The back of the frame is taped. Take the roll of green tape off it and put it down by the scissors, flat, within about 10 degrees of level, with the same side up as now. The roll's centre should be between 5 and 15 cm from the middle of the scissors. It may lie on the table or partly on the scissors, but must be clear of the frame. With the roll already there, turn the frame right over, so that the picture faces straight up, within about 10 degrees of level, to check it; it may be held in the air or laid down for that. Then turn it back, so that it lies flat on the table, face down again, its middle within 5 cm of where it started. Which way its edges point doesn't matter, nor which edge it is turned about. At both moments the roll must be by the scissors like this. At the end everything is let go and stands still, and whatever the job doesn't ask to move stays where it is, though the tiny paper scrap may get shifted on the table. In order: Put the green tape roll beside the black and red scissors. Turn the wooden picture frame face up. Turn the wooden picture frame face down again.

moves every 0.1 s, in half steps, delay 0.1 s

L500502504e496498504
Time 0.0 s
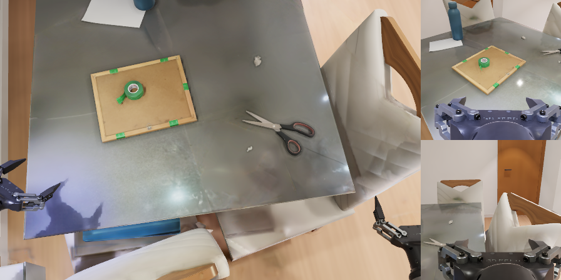C568 R606727310496527596600500504103e581737157 L407728323546558567583499444104e379698185

L501504518500504498500e483492521
L505508536498508498500e465484545
L504516554496508498500e453474566
L507524570494510498500e446466586
L510532582492512499500e443460606
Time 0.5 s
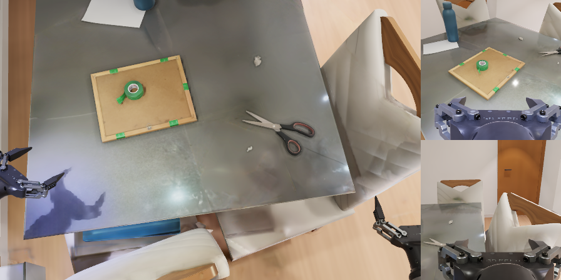C568 R606727310496527596600500504103e581737157 L409731333551559563579497438104e372693198

L515538593490512499500e447456626
L521546601490512501500e456454639
L528554608490514505500e467452651
L534560612488512507500e483452660
L540560611491510509500e499456662
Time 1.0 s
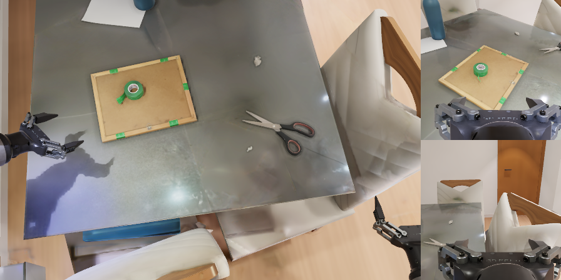C568 R606727310496527596600500504103e581737157 L418742359558564550570493429104e363682232

L544560609493510511500e515460657
L547562603493510513500e531464652
L551558597495508512500e542470639
L546544589499506512500e547472621
L544534579501506512500e549480603
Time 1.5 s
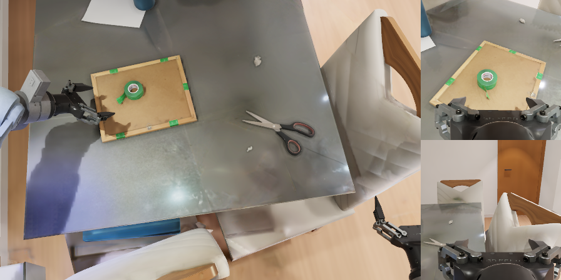C568 R606727310496527596600500504103e581737157 L433755385556572542563496423104e369673268

L539530563501506510500e546486583
L527524546501502508500e536492560
L512516527e522496533
L503508510e509498511
L496504502
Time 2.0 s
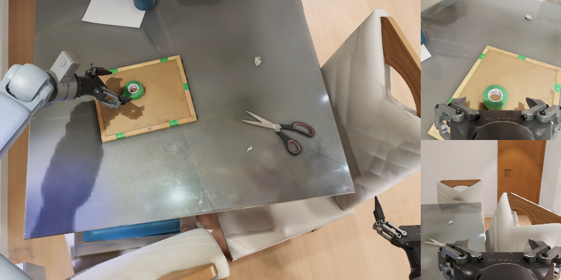C568 R606727310496527596600500504103e581737157 L440760394553574541561500421104e377670283

hold
hold
hold
L509520507500500500476
L517536513500502500476
L515536507498502500482
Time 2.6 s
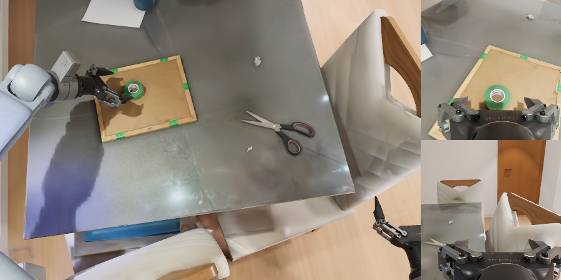C568 R606727310496527596600500504103e581737157 L442763396553574541561500421085e378671285

L507528508500500500495
L507526510
L513526507
L508520505
L504512504
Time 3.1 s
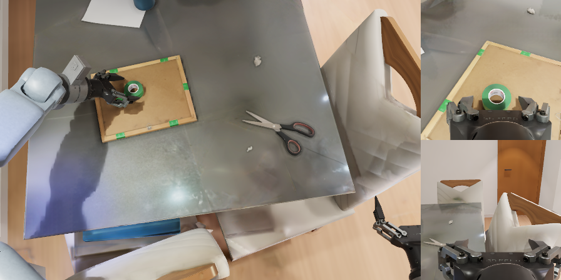C568 R606727310496527596600500504103e581737157 L444769398553574541561500421081e382673289

L504510504
L506508506
L506508504
L504508504
L504510504
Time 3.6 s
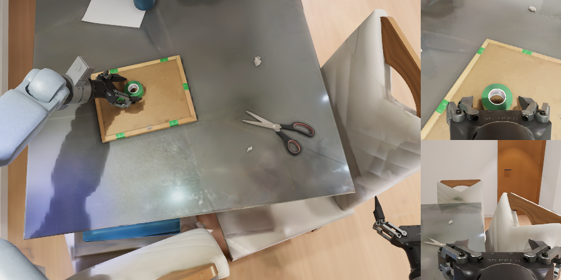C568 R606727310496527596600500504103e581737157 L445772398553574541561500421081e383674291

L504508504
L504504504
hold
hold
hold
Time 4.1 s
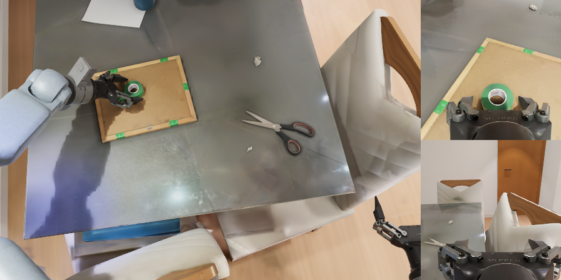C568 R606727310496527596600500504103e581737157 L446773399553574541561500421081e384674291

hold
L500500500500500500460
L500500500500500500460
L500500500500500500467
L500500500500500500485
L500500500500500500485
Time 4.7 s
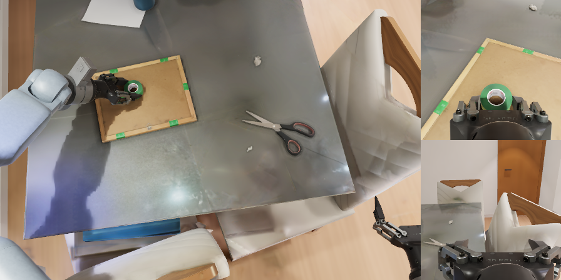C568 R606727310496527596600500504103e581737157 L446773399553574541561500421054e383674291

L500500500500500500485
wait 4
L500458500
L500416500
L504428504
L508472499
L503504492
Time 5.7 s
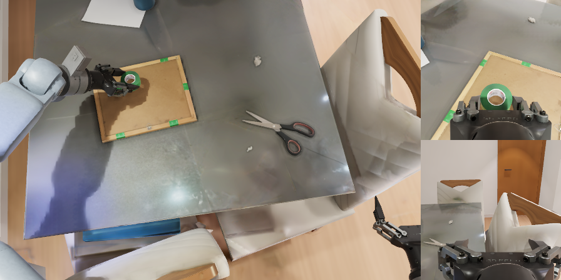C568 R606727310496527596600500504103e581737157 L446762400553574541561500421054e382671289

L498502496
hold
hold
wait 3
L518496503e504498506
L567486505504504496490e517492519
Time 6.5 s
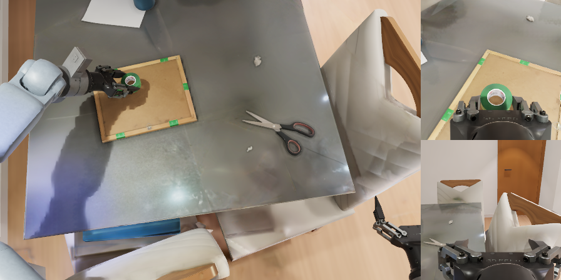C568 R606727310496527596600500504103e581737157 L446762399553574541561500421054e383670291

L637472506509510491490e535484538
L696464496511514487490e552478552
L735460477509516485490e568470561
L753462452507514485490e583464564
L753468424505512486490e593458564
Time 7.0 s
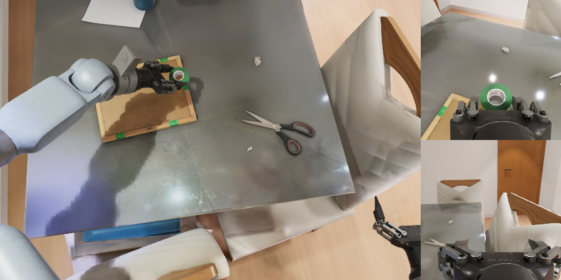C568 R606727310496527596600500504103e581737157 L494753398564564542555500416054e397664301

L735486393499508490490e602452557
L702508373494504496490e610450548
L665524360492500503490e613448540
L618542359491496509490e612450528
L573554365491494515490e605454517
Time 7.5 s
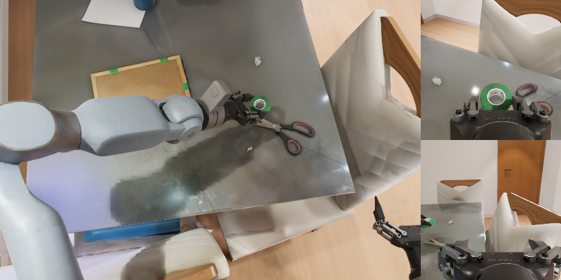C568 R606727310496527596600500504103e581737157 L541755369566564540555495417054e422653313

L534556381491492519490e593460509
L507552403493492519490e578466502
L495540428497494516490e560476500
L491526459499496512490e536486499
L497510482e514494499
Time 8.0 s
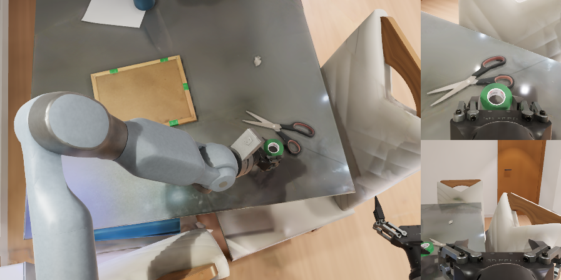C568 R606727310496527596600500504103e581737157 L545766347553574540561499421054e441645315

hold
hold
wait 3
L500516500
L500528500
L498534498
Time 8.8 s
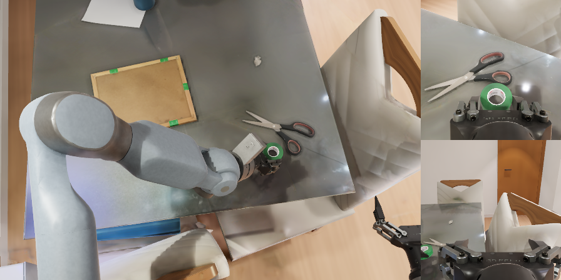C568 R606727310496527596600500504103e581737157 L544768347553575541561500421054e442645315

L498520502e487530509
L500516502e483532509
L500516502
L502516500
L502512502
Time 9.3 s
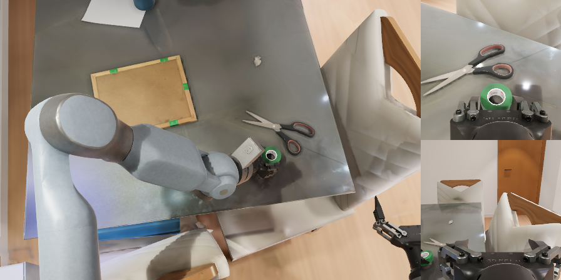C568 R606727310496527596600500504103e581737157 L544773347552575541561500421054e441652317

L500512502
L500514500e486524505
L500514500e484526505
L500512500
L500506502
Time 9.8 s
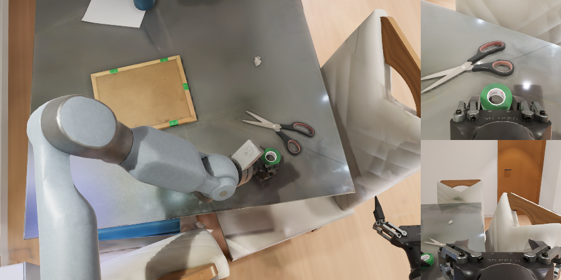C568 R606727310496527596600500504103e581737157 L544776347553575541561500421054e440655318

L498504500
L498504500
L498504500
L498504500
L498504498
L498504498
L498504498
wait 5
L498504498500500500521
L498504498500500500521
L500502500500500500517
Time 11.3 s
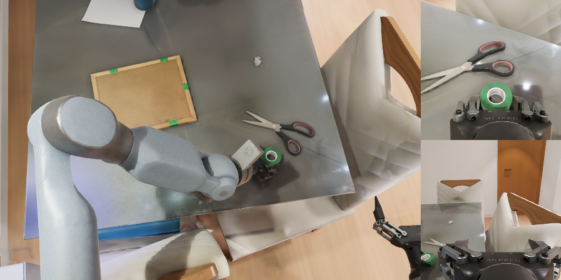C568 R606727310496527596600500504103e581737157 L544777347552575541561500421068e440656318

L502496502500500500506
L502494502
L504494502
L504496502
hold
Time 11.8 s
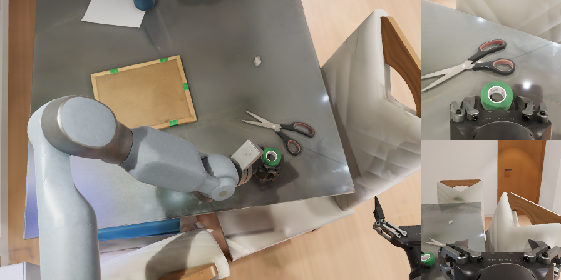C568 R606727310496527596600500504103e581737157 L544777347552575541561500421073e439655317

L496474496
L489450491
L487436489
L487440485
L491464491
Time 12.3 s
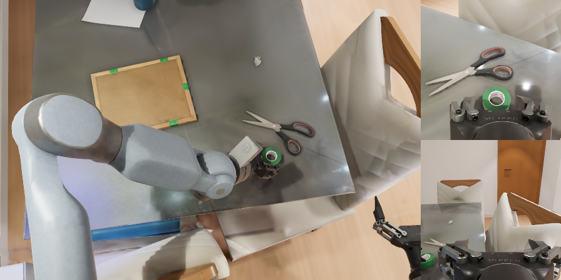C568 R606727310496527596600500504103e581737157 L542766346552575541562500421073e436650316

L498488494
L498504496
L498502498
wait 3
L494500506502504500500e492498499
L480492525506510502500e477492494
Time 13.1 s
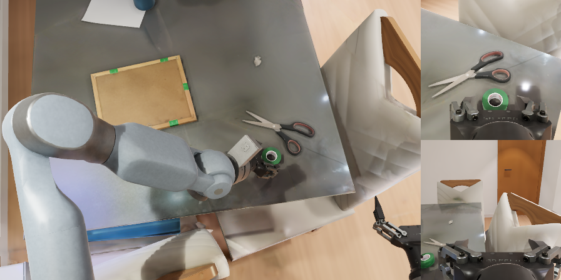C568 R606727310496527596600500504103e581737157 L542764345553574540560500420073e432646314

L456484551510516505500e461482485
L429478573515520511500e444474476
L397480581515522517500e434470469
L365488582514524523500e425470459
L335496576510520529500e421472453
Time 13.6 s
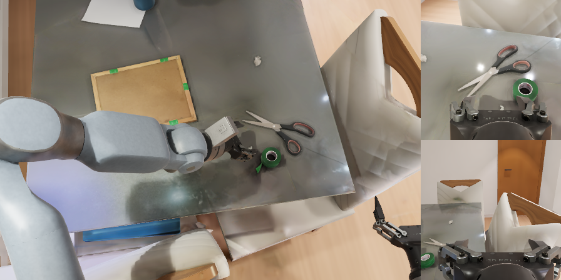C568 R606727310496527596600500504103e581737157 L521761359552577537541516410073e419642307

L308504564504516534500e420478449
L299508548499512536500e426482449
L300510536496506534500e434490453
L323508521494500530500e445494458
L360508510494498525500e460498467
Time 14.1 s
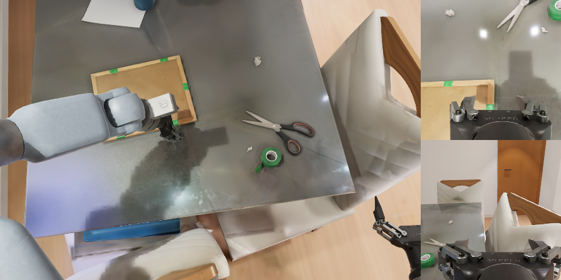C568 R606727310496527596600500504103e581737157 L472765369529590531525524406073e403638297

L418502504497500514500e477498482
L466498504e491498491
L494498502
hold
hold
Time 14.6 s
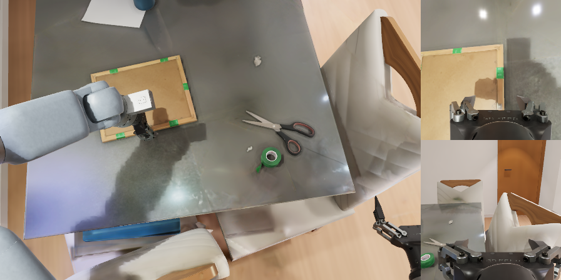C568 R606727310496527596600500504103e581738157 L461765369524592530524524406073e398638293

hold
R498502502e500502502
R495508508e501506508
R489516519500498502500e501514516
R482524527500496502500e502520526
R473532538498496502500e502526534
R461538549498494502500e503530542
R450542558498490500500e504534550
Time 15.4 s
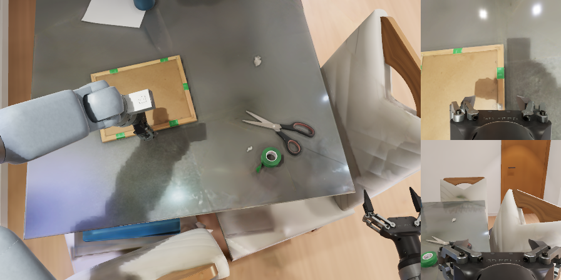C568 R600734318493528596600501507103e581742164 L461765369524592530524524406073e398638293

R438544565498488500500e504536558
R425544571498486500500e505536566
R411544576498486496500e505536572
R395542582497482492500e506534580
R378536583499478490500e506532588
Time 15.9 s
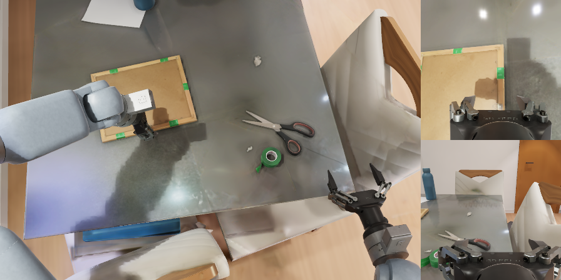C568 R580745336482531593598497520103e583750181 L461765369524592530524524406073e398638293

R368530584501476486500e509526594
R357526580501476482500e509522598
R349520575502474476500e509516604
R342516565504472472500e509510606
R344512557508470467500e509502606
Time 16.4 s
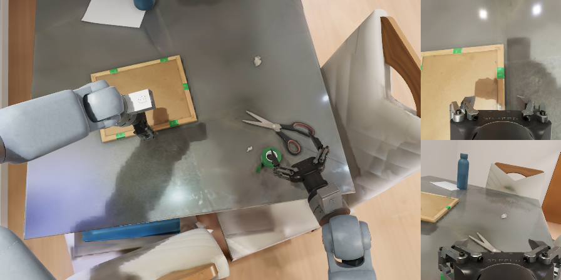C568 R543751355468535588589478541103e585755205 L461765369524592530524524406073e398638293

R347510549510470465500e509496606
R350510541513472461500e509488606
R358510532515472457500e509482606
R367512523517472455500e507476602
R383510518521474454500e507470598
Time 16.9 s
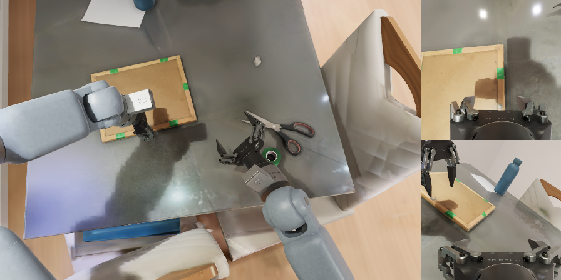C568 R507753365460537584561443555103e588752231 L461765369524592530524524406073e398638293

R395514511521476454500e508464592
R408516508523476454500e506460586
R422514507525478456500e506460578
R438516506525480458500e505458572
R448516506523482460500e503458566
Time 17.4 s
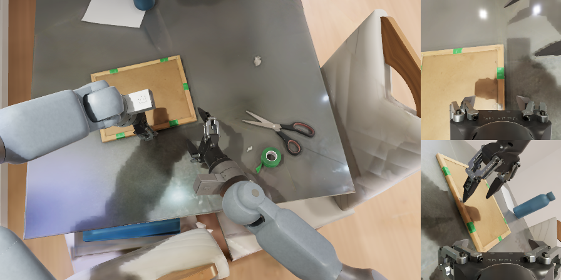C568 R484757366458536583522415548103e589743251 L461765369524592530524524406073e398638293

R460514507522484464500e502460556
R468512506520486469500e499464548
R478512506518490473500e501468540
R484510505515492479500e500474532
R490506503511494483500e500480522
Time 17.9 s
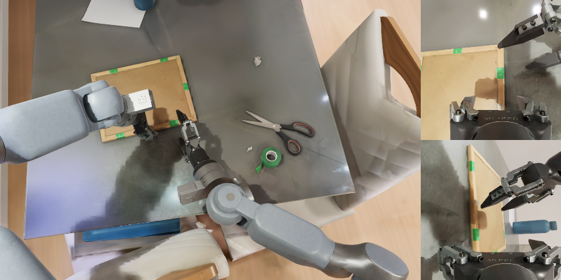C568 R477760367458533584494406534103e590735262 L461765369524592530524524406073e398638293

R494502504507496489500e501488512
R496500502e500496506
hold
hold
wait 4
R500502500500500500460 L500510500500500500460
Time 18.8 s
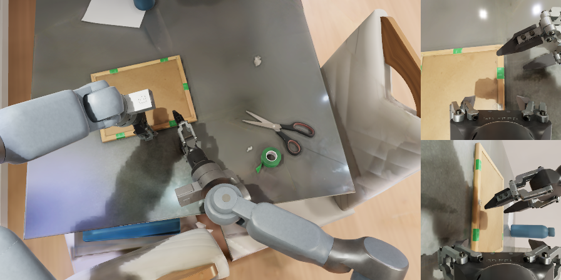C568 R476760368458533585489405531103e590733264 L461765369524592530524524406073e398638294

R502504500500500500460 L502518500500500500460
R502502498500500500460 L502530500500500500470
R502502498500500500469e490526477 L500532500500500498489
R502502500500500500481e488532471 L498532498
R500504498496500502491 L498524500e511504511
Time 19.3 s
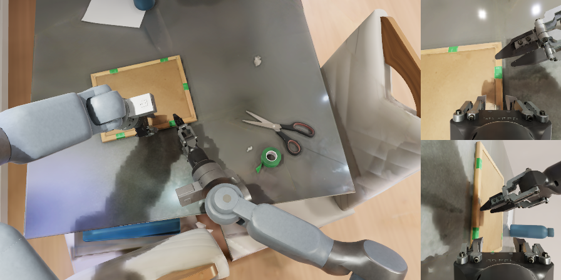C568 R476761368458532585488405530046e589735262 L462771369524592530524524406035e399640296

L500518500e513502511
Re488524479 L498516500
Re484532471 L496516498
R498504496 L496514500
L498512500
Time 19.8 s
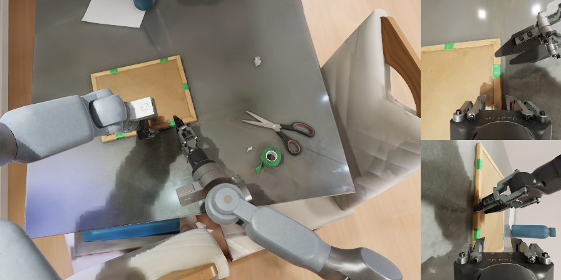C568 R476761367457533584489406531045e587739259 L462774369525592530523524406035e401641298

L498508500
Re484526475 L500508500
Re482530471 L498512498
R500504498 L498512496
L496510494
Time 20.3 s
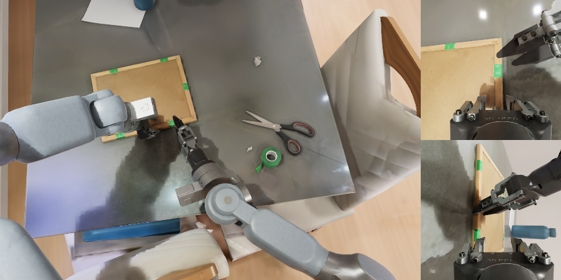C568 R476761367457533584489406532045e585742256 L462775371525592531524525406035e401642298

L495510492
L495510492
L495510492
L495510492
L495510492
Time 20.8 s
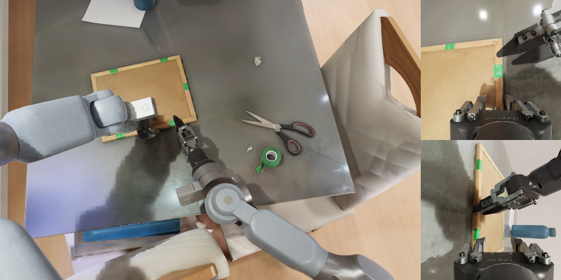C568 R476761368457533584489406531045e585743256 L462775371525592531524525406035e401642298

L495510492
L495510492
L495510492
L495510492
L495510492
L495510492
L495506492498498502465
L495502492498498502465
L495504490496500502475
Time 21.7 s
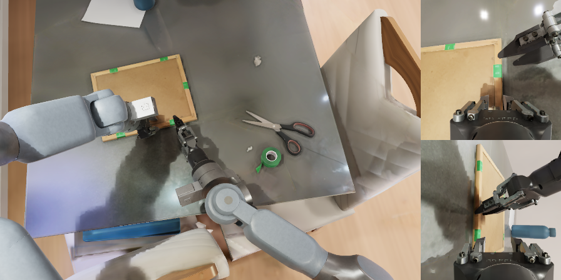C568 R476761368457533584489406531045e585743256 L462775371525592531524525406019e401642298

L495502490496500500487
L495500492498500500487
L495500492498500500487
L498502494
L498502496
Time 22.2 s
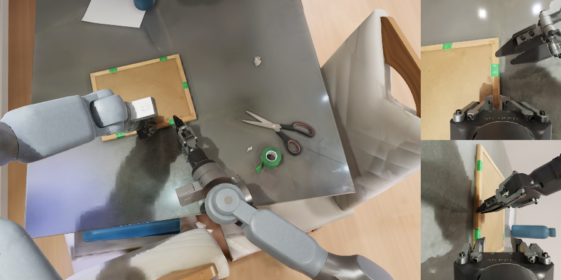C568 R476761368457533584489406531045e585743256 L462774370524592530524524406014e401642298

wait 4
L498496498498500500490
L498490498494500498490
L500482504492498499490
L501474510492498497490
L503466516492500497490
L503464518490500495490
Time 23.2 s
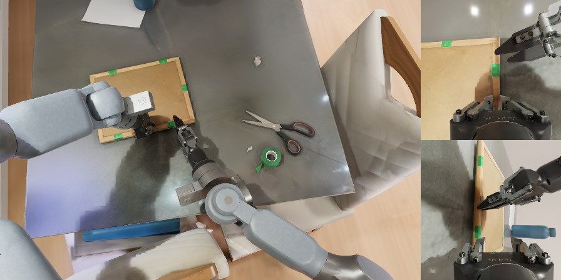C568 R476761368457533584489406531045e585743256 L461772367526595520524514404013e402640298

L503462520488500495490
L504460522488500495490
L504460524488500495490
L504460524488500495490
L504474522
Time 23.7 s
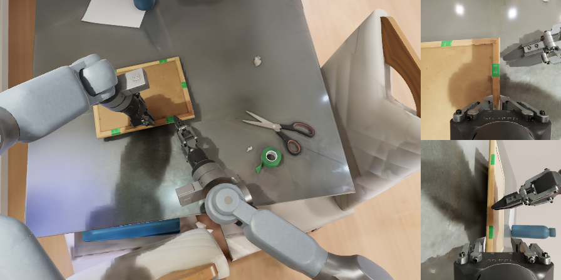C568 R476761368457533584489406531045e585743256 L461764369529595506524498403013e405639299

L503486520
L505492512
L507492510
L507492510
L507492510
L507494508
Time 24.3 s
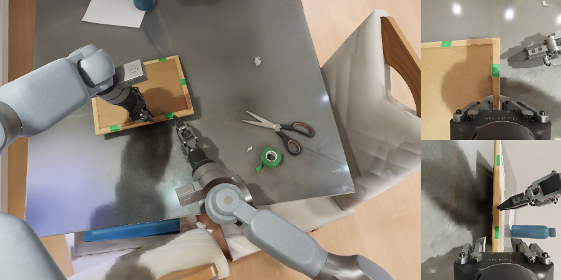C568 R476761368457533584489406531045e585743256 L460763370530595506525498403013e406639300

L504496506
L502498504
hold
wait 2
R491508519
R484512533
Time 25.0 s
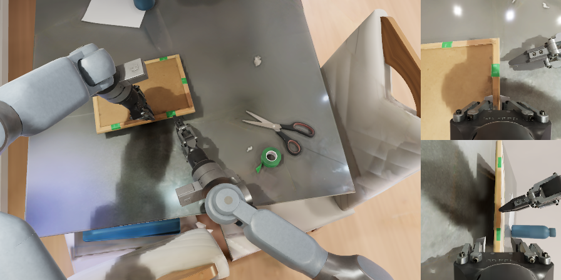C568 R475761368457533584489406531045e583743256 L461762371530595506524499403013e406639300

R487514537
R496508524e476510500
R495508518e478512496
R493510519
R493510519
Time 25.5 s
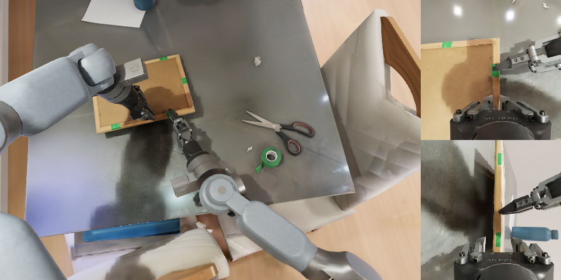C568 R472763374457533584489406531045e578744258 L461762371530595506524499403013e406639300

R497506516
R497502516
R497504516
R495504516
R497504512
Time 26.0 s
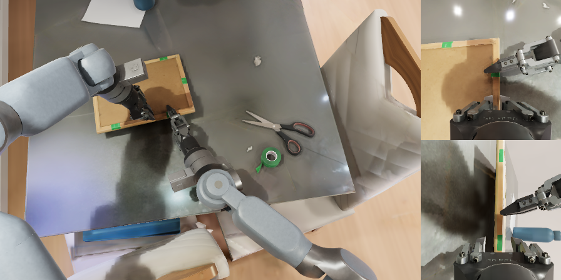C568 R471765378457533584488406531045e575744259 L461762371530595506524499403013e406639300

R499500508
R500500504
hold
hold
hold
R502498502502502500460
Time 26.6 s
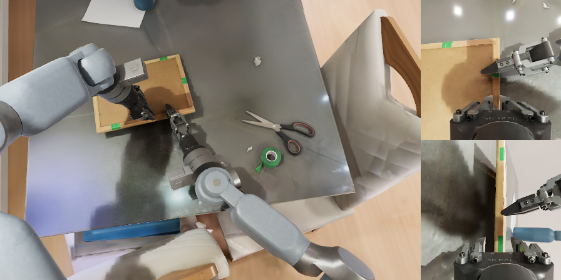C568 R470765379457533584488406531045e574744260 L461762371530595506524499403013e406639300

R500498502502500500460
R500502500500500500467
R500500498500500500484
R498500498500500500484
R500500498500500500484
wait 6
L500460500500500500520
